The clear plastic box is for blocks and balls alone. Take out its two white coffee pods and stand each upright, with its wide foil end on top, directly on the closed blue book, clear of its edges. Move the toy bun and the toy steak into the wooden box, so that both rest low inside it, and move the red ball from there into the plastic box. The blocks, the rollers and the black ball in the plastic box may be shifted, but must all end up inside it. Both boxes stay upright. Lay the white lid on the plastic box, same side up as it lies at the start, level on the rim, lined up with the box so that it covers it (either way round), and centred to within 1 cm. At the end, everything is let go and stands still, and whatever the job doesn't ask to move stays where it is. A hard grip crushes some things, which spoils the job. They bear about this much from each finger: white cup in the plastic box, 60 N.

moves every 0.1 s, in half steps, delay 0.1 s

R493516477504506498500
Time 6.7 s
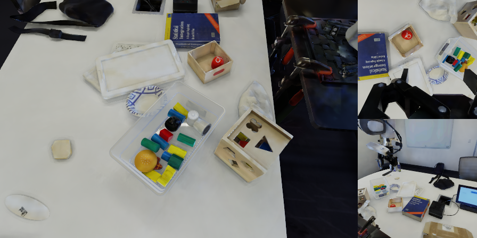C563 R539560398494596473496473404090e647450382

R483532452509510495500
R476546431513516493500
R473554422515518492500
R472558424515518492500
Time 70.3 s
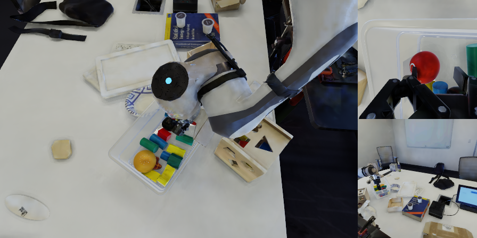C563 R509655325517595525445530422064e584510330

R487366468
R489352471
R496370479
R501392488
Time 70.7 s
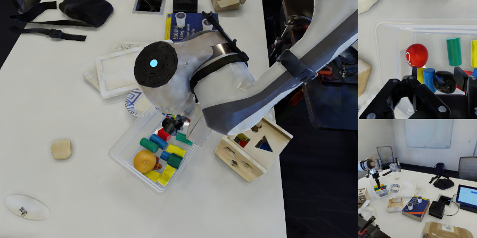C563 R504638318517596523445528421064e586504331

R508432501506498499500
R513462512508498499500
R514482516508498497500
R518488518508498497500
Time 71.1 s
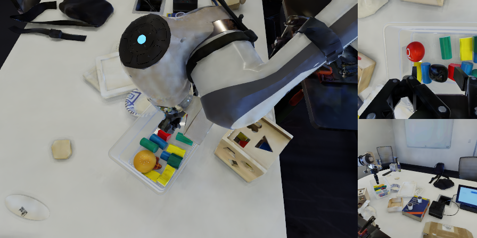C563 R503631316517596522445527421064e588499332

R516488518508498497500
R514488518508498499500
R513490513506500499500
R511490509
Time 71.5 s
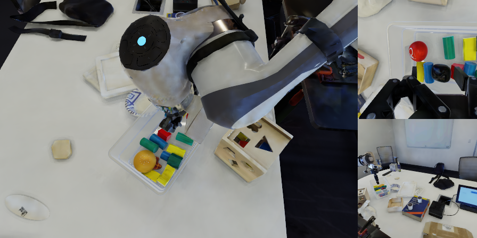C563 R504630318517595524446530421064e588499331

R509492505
R506492503
R504494500
hold
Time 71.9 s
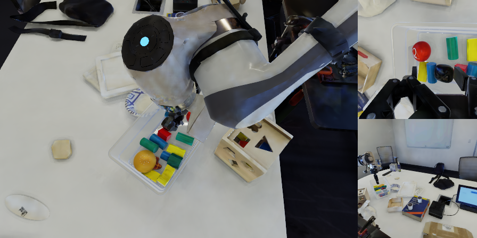C563 R505629319518595525446531422064e589498331

hold
hold
hold
hold
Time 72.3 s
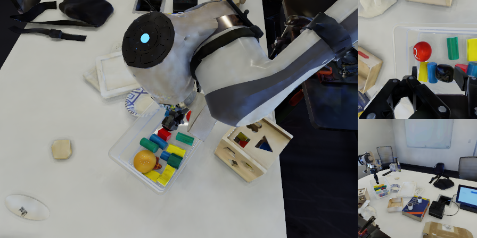C563 R505629319518595525446531422064e589497331

hold
hold
hold
hold
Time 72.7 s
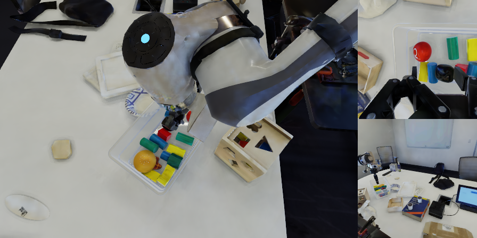C563 R506629319518595525446531422064e589497331

hold
R491502491496490502500
R482502484489482505500
R469500470481470508500
R462498463475460509500
R458496461471452509519
R458492463469450509519
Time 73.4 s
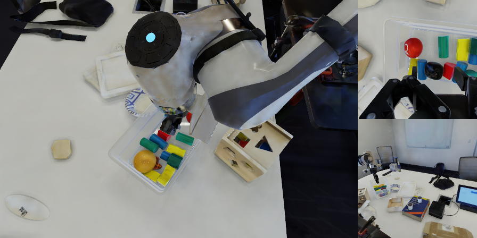C563 R501629313510598520457522412066e588497332

R456490463469448509517
R456490461471448511507
R456490459474446513500
R457492457478446514500
